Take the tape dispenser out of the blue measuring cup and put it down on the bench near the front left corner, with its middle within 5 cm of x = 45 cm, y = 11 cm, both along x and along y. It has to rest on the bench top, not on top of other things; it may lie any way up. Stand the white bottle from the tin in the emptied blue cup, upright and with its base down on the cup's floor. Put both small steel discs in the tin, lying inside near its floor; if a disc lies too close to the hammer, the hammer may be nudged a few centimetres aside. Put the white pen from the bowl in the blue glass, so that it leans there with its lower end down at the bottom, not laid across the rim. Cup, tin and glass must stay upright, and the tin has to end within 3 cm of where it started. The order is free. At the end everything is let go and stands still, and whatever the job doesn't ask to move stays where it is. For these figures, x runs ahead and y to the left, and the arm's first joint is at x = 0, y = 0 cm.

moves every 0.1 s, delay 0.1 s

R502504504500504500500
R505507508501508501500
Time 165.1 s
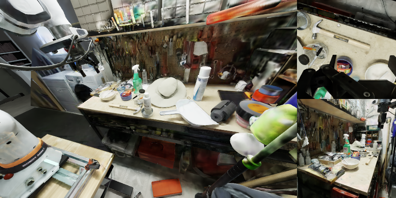C535 R416541371518598503402518502088e347473263

R509514516501516501500
R514519523502522502500
R517523528502526503500
R519524531502527503500
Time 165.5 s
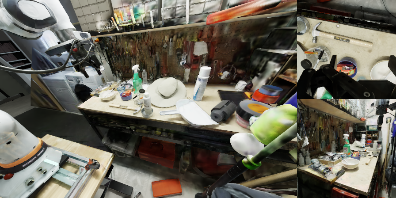C535 R418545374517599502403516516088e348471267

R521523532502528503500
R521522533502529502500
R521521533502529502500
R521521534502529502500
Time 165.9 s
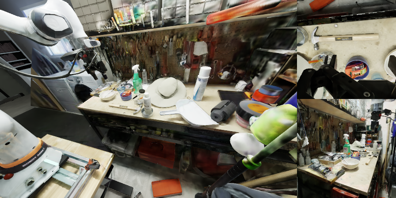C535 R422552380515599500409513538088e351468278

R521521534502529503500
R521522534502529503500
R521522534502529503500
R521522534502529503500
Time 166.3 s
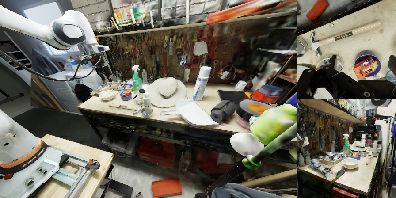C535 R426559388512599498422510562088e355466290

R521522534502529503500
R521522534502529502500
R521523534502529502500
R520523534502529502500
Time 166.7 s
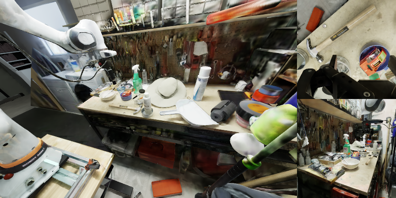C535 R431567396509600497445507583088e362466303

R520524534503529503500
R520524534503529503500
R521524534503529503500
R521523534502529503500
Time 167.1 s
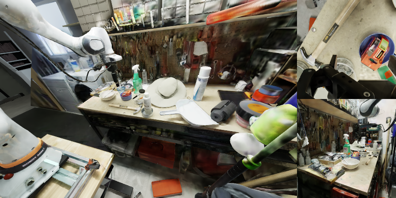C535 R436574404505600497470504595088e367468313

R520522533502527503500
R519520530502524502500
R517517527502521502500
R513511519502515501500
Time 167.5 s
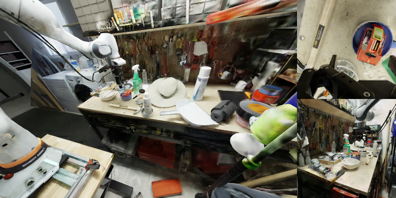C535 R440581412503600498494502600088e372472322

R511508516502513501500
R510506514502511501500
R509505513502511502500
R509505513502510501500
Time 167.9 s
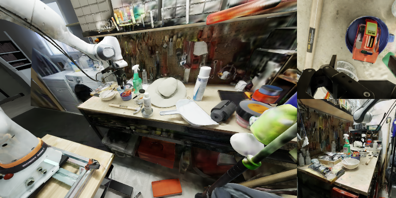C535 R442584415502600498505502600088e374474326

R509506512501510501500
R508506512501509501500
R508506512501509501500
R507504510501507501500
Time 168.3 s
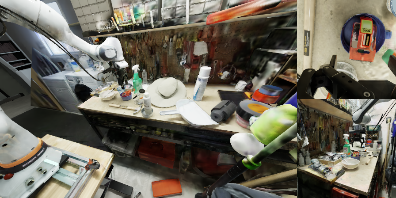C535 R443586418501600499513501599088e375475329

R506503507501505501500
R505501506501504501500
R504500505501503501500
R503499504
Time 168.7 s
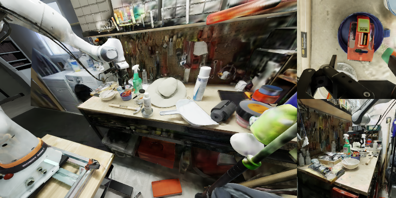C535 R444587419500600499516501599088e376476331

R503499504
R503500503
R502500502
hold
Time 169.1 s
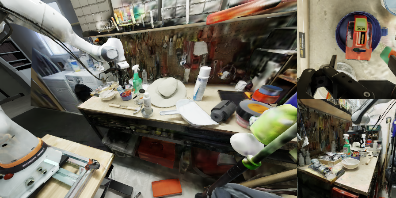C535 R445587420500600500518500598088e377477331

hold
hold
R499499499
R498499498
R498499498
R498499498
R498499498
R498499498
R499499499
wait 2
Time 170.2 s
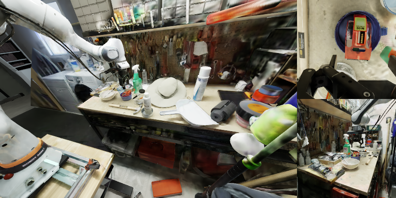C535 R445587420500600500519500598088e377477331

R500511499500502500486
R500520499500503500486
R501527498500504500489
R502531499501504499500
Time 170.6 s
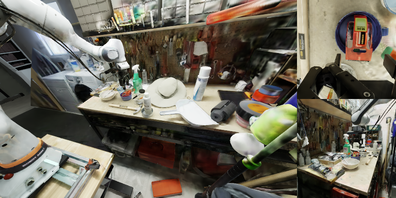C535 R445588420499600499520501598075e377477332

R503529500502504499500
R504525501502503498500
R504520501502502498500
R503516501
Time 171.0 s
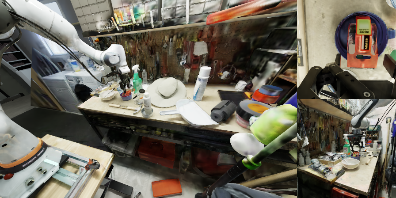C535 R445595419498600498523502597075e379479334

R503515501
R503515501
R502515501
R502513501
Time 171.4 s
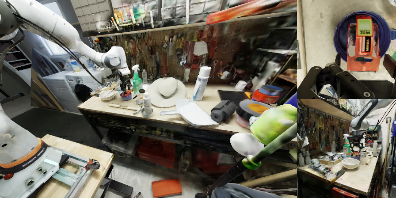C535 R445598419499600498524502597075e379480335

R502511501
R502508501
R502506501
R502505501
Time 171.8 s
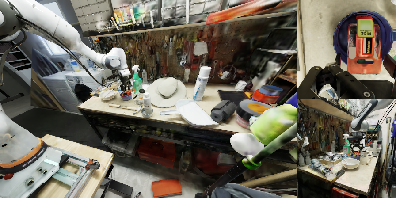C535 R445600419499600498524502597075e379480336

R502505501
R502505500
R501504500
hold
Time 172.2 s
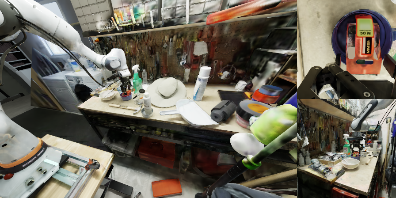C535 R445601419500600500524500597075e379480336

hold
hold
R500499501500500500460
R500499501500500500460
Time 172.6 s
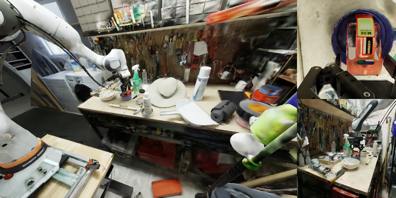C535 R445602419500600500524500597073e379480336

R500499500500500500460
R500499500500500500460
R500499500500500500460
R500499500500500500460
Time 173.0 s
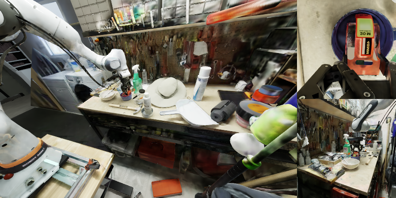C535 R446602419500600500524500597054e379480336

R500499500500500500460
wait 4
R500495500
R501491500
R502479500
R502466500
R501454499
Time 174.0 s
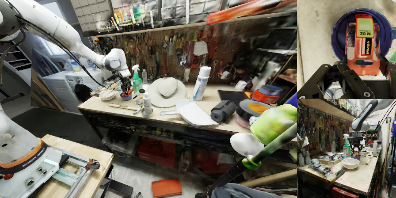C535 R446600420501600501525499597054e379480335

R498447497
R497458496
R497473495
R497488494497499501490
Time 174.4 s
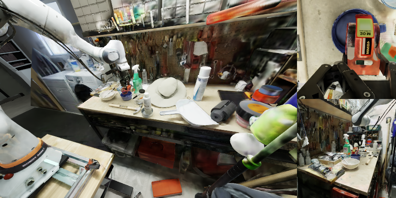C535 R447588421501600503525497597054e377477332

R498496494497499501490
R499499495497499501490
R500498497
R501497498
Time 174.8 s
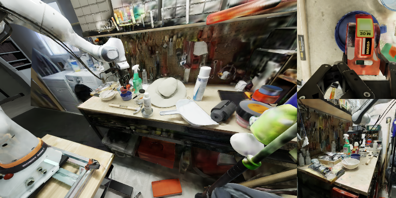C535 R446586419499600501525499597054e377477331

R502497500
R502498500
hold
hold
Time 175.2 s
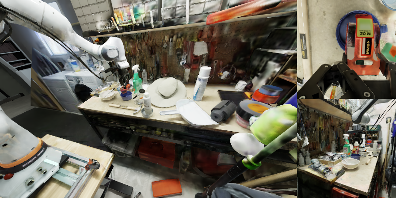C535 R446586419499600500524500597054e377477331

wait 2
R485501499500498502490
R470501497500495503490
R457501496500493505490
R447500494501491506490
R442498491501491507490
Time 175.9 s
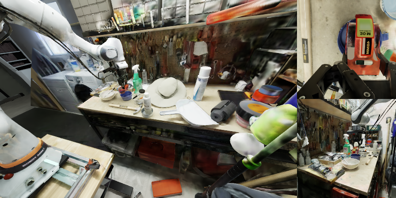C535 R440586420498600498521502598054e375476330

R442496489502491508490
R441496488502491508490
R441496488503491508490
R442497488503491508490
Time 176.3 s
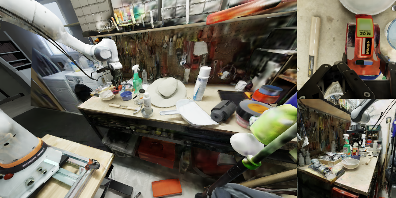C535 R426587419492600497512504599054e372474327

R441497488503491509490
R441498488503491509490
R443498489502491508490
R443499489502491508490
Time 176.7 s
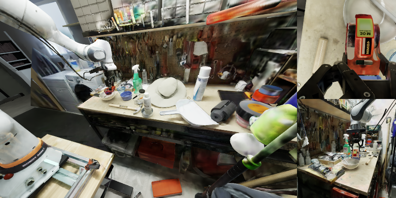C535 R411587417486599496503505600054e368471324

R443499489502491508490
R444500489503491508490
R444501490503491508490
R444502490503491508490
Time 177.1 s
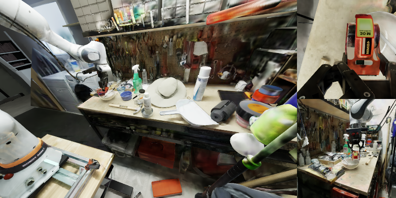C535 R398587416481598494495505600054e366470321

R445503490503492508490
R446508491502492508490
R448512492502492508490
R451515494502492508490
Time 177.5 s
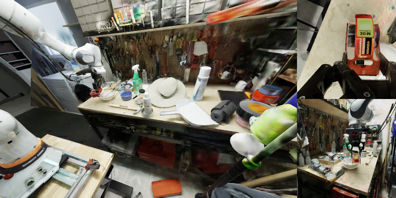C535 R381589415474596492485505599054e363469320

R458521496503493508490
R467524498503494507490
R475527500503495506490
R485527502503496504490
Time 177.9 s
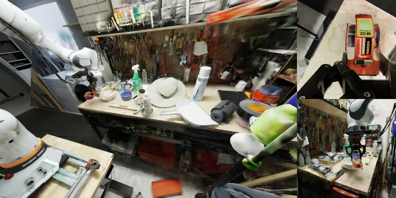C535 R369594413469594488476504597054e362470321

R491526503504498503490
R494522504504499502490
R496519504504500502490
R496516503504500502490
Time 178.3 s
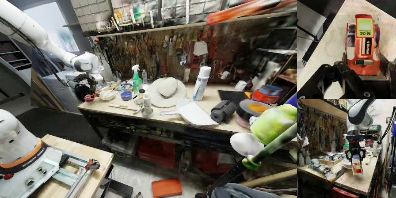C535 R367599413467594487473504596054e362471324

R496515503504500502490
R496514503503500501490
R496514503503501501490
R496512503503501501490
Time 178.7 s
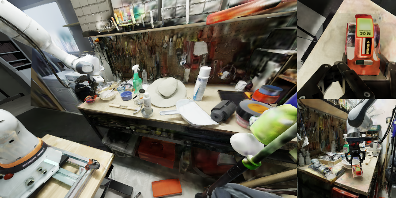C535 R367603413466593487472503596054e363472327

R496509503504501501490
R496506503504501501490
R496505503504501501490
R496504502504501501490
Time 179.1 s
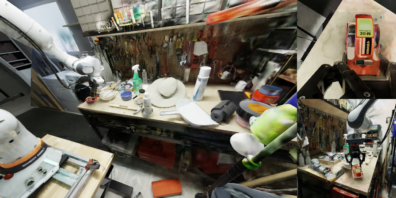C535 R367605413466593487472503596054e363472328

R496504502504501501490
R497503501
R498502500
hold
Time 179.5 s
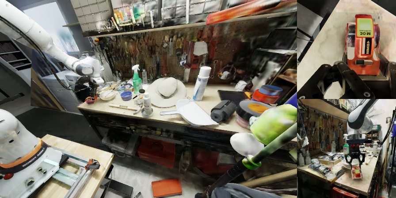C535 R366606414465593489472501596054e363472328

hold
hold
hold
hold
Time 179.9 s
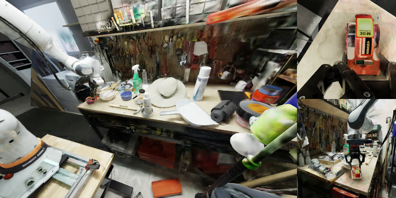C535 R366606414465593491473499596054e363472328

hold
hold
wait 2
R500500498499500500524
R500500498499500500524
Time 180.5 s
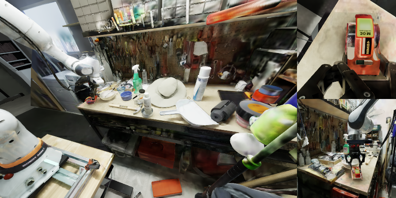C535 R366606414466593491473499596054e363472328

R500500498499500500524
R501499500499500500516
R503497502500500500507
R503497503
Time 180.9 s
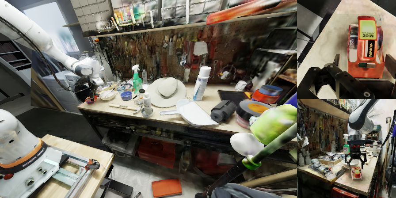C535 R365607413465593490472500596078e363472328

R503497503
R502497503
R501497503
R501498502
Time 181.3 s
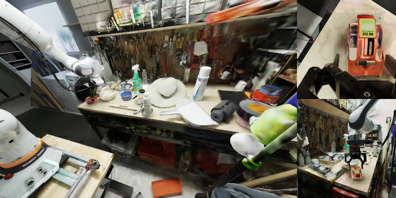C535 R366606413465593490473500596078e363472327

hold
hold
R505487500
R510475501500498499500
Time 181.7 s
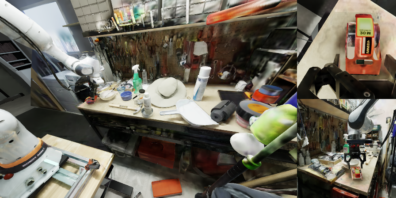C535 R366606414465593491473499596078e363472327

R522469505501493497493
R532468507503489494493
R539474513504486493485
R541481518505484492491
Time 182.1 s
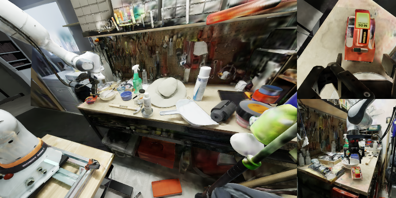C535 R371598416469595490467498594070e363471325

R539487520504484492493
R537491525504483492491
R535494531503482492491
R533496534503483493491
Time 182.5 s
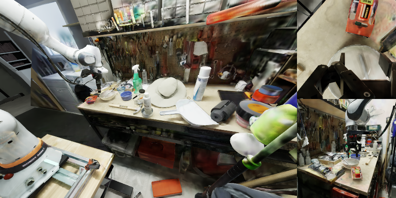C535 R383591421479597492452496588059e364471325

R533498538503483493488
R533499539503483493491
R531500537502483493493
R523502529501487495500
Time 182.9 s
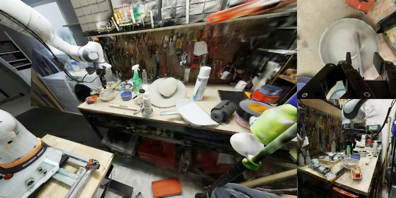C535 R391587431487599495439496579043e366473329

R520503526501489496491
R518504523501490496491
R517504521501491496491
R515505519500492496500
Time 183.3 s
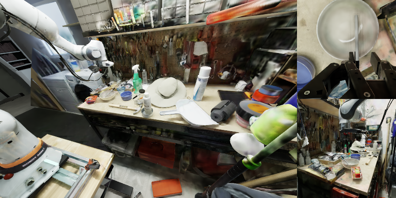C535 R396586437491600496432497573034e367475333

R513505517500493497500
R511506515500493497500
R510506514500494498500
R510506513500494498500
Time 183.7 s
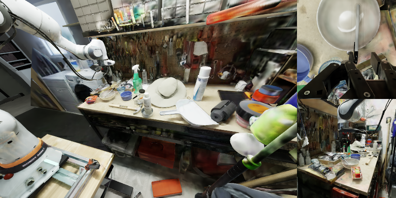C535 R400585441495600497427498569034e368477336

R510506512500494498500
R509506511500495498500
R507507509499496498500
R505508507499497498500
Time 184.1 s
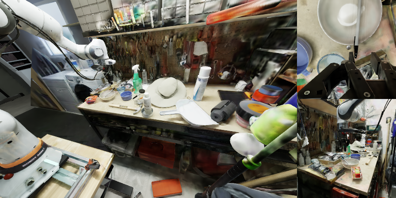C535 R402585443496600498425498566034e369478337

R503508505499497499500
R502508505
R502507504
R502507504
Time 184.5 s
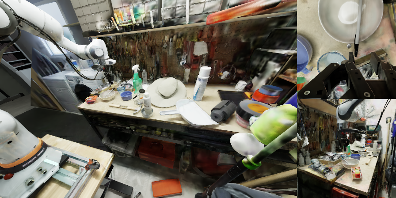C535 R402585444497600498424499565034e369478338

R502507504
R501505503
R500503502
hold
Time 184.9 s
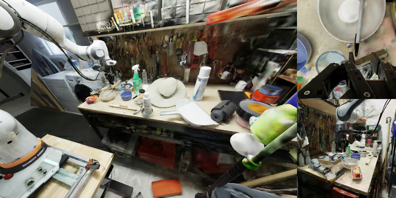C535 R403587445497600497423499564034e369479339

hold
R499498500
R499498499
R500499499
